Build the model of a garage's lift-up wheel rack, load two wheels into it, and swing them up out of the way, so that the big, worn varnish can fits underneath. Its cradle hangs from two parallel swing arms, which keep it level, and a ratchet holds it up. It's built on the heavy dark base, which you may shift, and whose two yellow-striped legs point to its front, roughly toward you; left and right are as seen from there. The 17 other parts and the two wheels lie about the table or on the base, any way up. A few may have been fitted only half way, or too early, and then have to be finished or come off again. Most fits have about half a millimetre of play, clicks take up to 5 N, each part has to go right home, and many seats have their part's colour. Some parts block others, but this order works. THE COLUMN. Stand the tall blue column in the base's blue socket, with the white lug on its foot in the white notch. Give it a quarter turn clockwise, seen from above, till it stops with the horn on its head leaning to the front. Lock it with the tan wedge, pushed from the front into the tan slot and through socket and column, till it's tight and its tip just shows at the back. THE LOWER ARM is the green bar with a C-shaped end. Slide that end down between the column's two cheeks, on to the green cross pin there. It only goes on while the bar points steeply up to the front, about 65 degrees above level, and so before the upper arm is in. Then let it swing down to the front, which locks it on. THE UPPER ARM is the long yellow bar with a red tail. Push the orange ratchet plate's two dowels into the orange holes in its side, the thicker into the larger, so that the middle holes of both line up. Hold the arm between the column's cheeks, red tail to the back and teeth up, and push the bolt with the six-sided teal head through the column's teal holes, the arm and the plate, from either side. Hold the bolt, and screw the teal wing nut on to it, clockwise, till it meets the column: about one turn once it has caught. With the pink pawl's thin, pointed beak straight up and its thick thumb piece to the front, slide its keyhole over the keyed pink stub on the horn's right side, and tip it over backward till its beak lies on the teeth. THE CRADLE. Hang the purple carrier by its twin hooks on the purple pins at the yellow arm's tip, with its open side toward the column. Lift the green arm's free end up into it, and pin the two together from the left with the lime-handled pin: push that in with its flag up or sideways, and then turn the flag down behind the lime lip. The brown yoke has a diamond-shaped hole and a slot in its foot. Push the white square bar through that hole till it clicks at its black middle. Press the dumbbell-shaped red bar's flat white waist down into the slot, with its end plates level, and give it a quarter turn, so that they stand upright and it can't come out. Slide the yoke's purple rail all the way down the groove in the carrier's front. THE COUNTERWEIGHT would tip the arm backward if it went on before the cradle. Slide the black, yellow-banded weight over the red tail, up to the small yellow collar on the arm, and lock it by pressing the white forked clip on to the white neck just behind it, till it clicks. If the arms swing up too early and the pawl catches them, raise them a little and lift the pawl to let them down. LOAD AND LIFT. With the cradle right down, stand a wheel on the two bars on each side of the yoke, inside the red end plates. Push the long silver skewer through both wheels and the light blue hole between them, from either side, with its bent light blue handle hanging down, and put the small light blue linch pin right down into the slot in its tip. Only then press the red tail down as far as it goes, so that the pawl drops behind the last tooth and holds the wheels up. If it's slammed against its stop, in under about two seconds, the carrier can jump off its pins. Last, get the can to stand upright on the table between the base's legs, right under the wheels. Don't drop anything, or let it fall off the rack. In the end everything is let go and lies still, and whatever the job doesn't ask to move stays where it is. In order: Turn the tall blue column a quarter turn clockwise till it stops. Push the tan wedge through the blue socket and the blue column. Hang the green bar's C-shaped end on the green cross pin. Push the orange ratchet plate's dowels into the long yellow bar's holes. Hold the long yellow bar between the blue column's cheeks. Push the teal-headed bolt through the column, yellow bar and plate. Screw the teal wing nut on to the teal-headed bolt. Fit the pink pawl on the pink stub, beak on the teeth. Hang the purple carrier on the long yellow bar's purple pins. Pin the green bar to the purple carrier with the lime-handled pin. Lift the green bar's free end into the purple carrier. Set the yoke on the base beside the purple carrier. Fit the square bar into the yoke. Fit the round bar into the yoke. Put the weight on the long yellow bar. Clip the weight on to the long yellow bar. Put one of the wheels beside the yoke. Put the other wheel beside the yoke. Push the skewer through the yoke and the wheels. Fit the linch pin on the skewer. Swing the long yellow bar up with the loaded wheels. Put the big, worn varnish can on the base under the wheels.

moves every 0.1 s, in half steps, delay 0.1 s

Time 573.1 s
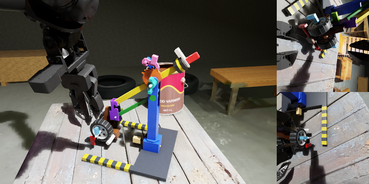C525 R466584384511597521405504532027e452482303 L454607418536546419408502460023e385514504

hold
R491502502503502505500e499504494
R473508511512512519500e498516479
R450516522524526540500e496534460
R440516532535538556500e490552443
R450504543548550565500e481564426
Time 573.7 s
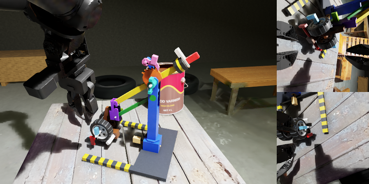C525 R459585388496594533411481542027e451486297 L454607418536546419408502460023e385514504

R474486546555558569500e471570416
R515472536562566566500e457572411
R565466514565576561500e445570411
R606472473561580552500e435564413
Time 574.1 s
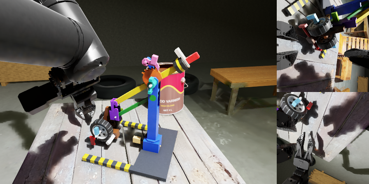C525 R457579397480563575454427550027e444498281 L454607418536546419408502460023e385514504

R633484430554582542500e429554420
R643496393549580531500e427542429
R635510365539574518500e431530440
R609520360526562512500e439520452
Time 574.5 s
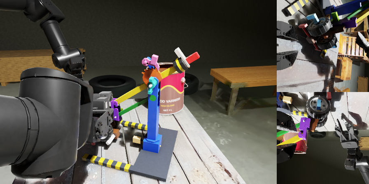C525 R484574383518527595500404527027e431508266 L454607418536546419408502460023e385514504

R575522379517546508500e452512465
R543516421509528504500e472506480
R517510467502512500500e488502491
R504504493
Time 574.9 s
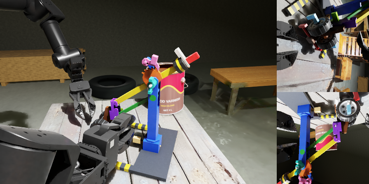C525 R498576363543518589510402515027e422510260 L454607418536546419408502460023e385514504

hold
hold
hold
R520490502500502492500e507500506
R572458509496506469500e525500518
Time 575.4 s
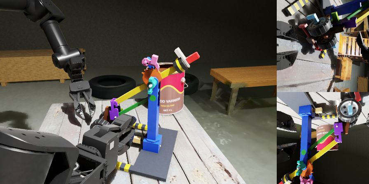C525 R499577362544517588509402515027e423510260 L454607418536546419408502460023e385514504

R628410521496508442500e547498537
R652356534498508422500e561492550
R638326543499508416500e562488554
R597332545502504425500e551486548
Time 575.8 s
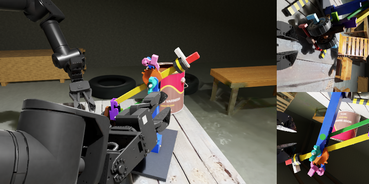C525 R523557367553498585468407518027e431510266 L454607418536546419408502460023e385514504

R552382533502502451500e534490534
R522450513500500480500e513494515
R505488503
hold
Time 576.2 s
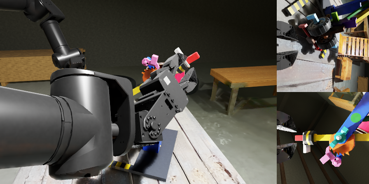C525 R532538372551482584443420517027e437508272 L454607418536546419408502460023e385514504

hold
hold
R502498502500500500506
R503498505500500500506
R503496505500500500505
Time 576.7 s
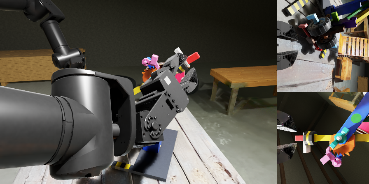C525 R532538372551482584443420517030e437508272 L454607418536546419408502460023e385514504

R503496505
R504498503
R505498503
R505498503
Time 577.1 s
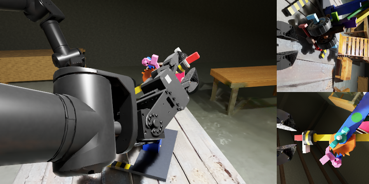C525 R533537373551482584443420517033e437508273 L454607418536546419408502460023e385514504

R503498505
R503498505
R504496503
R504498501
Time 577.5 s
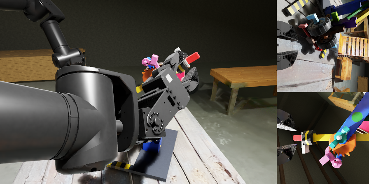C525 R533537374551482584443420517033e438508273 L454607418536546419408502460023e385514504

R504498501
R504498503
R505498505
R505498505
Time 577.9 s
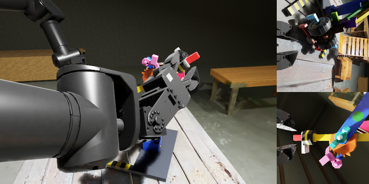C525 R534537374551482584443420517033e438508274 L454607418536546419408502460023e385514504

R504496503
R504498503
R505496503
R505498505
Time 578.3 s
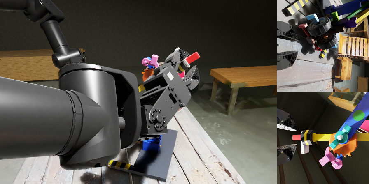C525 R534537375551482584443420517033e439508274 L454607418536546419408502460023e385514504

R505498503
R504498503
hold
R504498503
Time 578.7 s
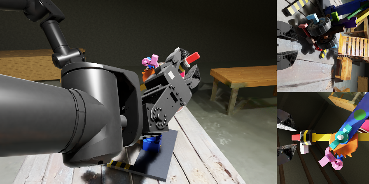C525 R535536376551482584443420517033e439508275 L454607418536546419408502460023e385514504

R504498503
R503498505
R505498503
R505496503
R505496503
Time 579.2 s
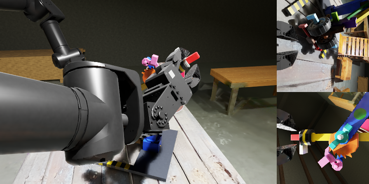C525 R535536377551482584443420517033e440508276 L454607418536546419408502460023e385514504

R504498503
R503498505
R505498503
R505498503
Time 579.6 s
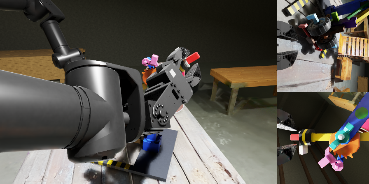C525 R536536378551482584443420517033e440508276 L454607418536546419408502460023e385514504

R504498503
R503498505
R503498505
R505498503
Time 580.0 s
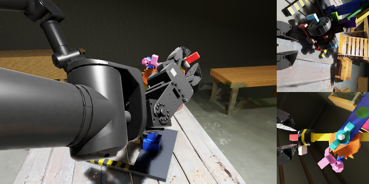C525 R536536379551482584443420517033e441508277 L454607418536546419408502460023e385514504

R505498503
R505498503
R503498505
R504498503
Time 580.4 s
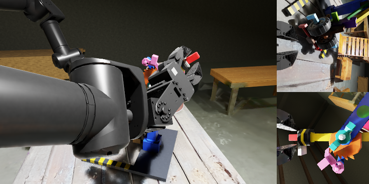C525 R537536379551482584443420517033e441509278 L454607418536546419408502460023e385514504

R504498503
hold
hold
hold
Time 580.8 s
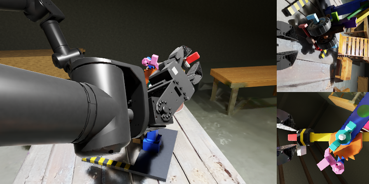C525 R537536380551482584443420517033e441509278 L454607418536546419408502460023e385514504

R502500498500500502487
R502502498501500504487
R505504497501500504490
R504506499
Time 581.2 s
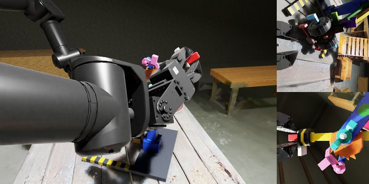C525 R537536380551482584444419517024e441508278 L454607418536546419408502460023e385514504

R502506498501500504500
R502506498503500507500
R507514497505500513500
R511524494506500520500
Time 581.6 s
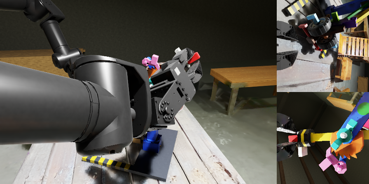C525 R538536380552483584447416516021e442508279 L454607418536546419408502460023e385514504

R513532495507500524500
R514536493507502526500
R509534494506502522500
R508534493506500522500
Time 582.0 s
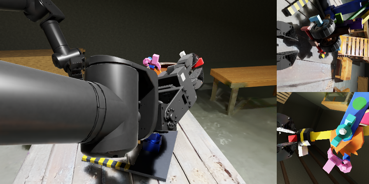C525 R540539379554486583459409511021e443509280 L454607418536546419408502460023e385514504

R509538494507500526500
R508538493506500522500
R505538495506500522500
R505540495505500526500
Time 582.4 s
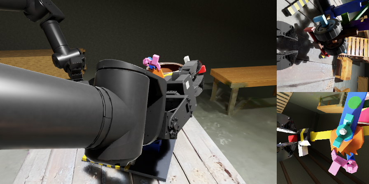C525 R542545378555490583475403505021e443510282 L454607418536546419408502460023e385514504

R503538496504500521500
R501538496506500522500
R500542498507500526500
R498540498505500524500
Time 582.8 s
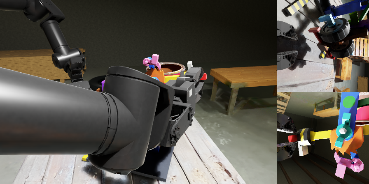C525 R543549378556494582488401501021e444512283 L454607418536546419408502460023e385514504

R496540499506500522500
R496544499505500524500
R494542501503500523500
R492540500505500524500
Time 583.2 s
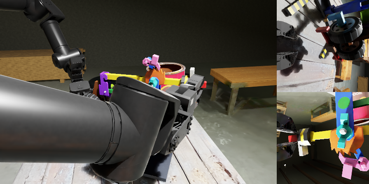C525 R544555378557499582506400495021e444514285 L454607418536546419408502460023e385514504

R489540502507500524500
R492542500506500522500
R489542502505498524500
R487542501507498526500
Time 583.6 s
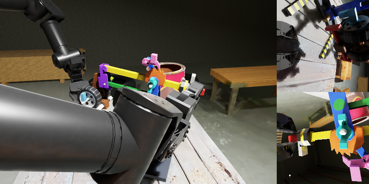C525 R543560378557503582519402490021e445516286 L454607418536546419408502460023e385514504

R487538501506500522500
R485540503504500521500
R483540505505498524500
R482536506506498522500
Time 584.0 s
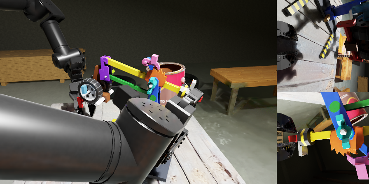C525 R542565378557507582533407485021e444518287 L454607418536546419408502460023e385514504

R483536505506498522500
R480532506506498522500
R480532506504498519500
R482528506503498515500
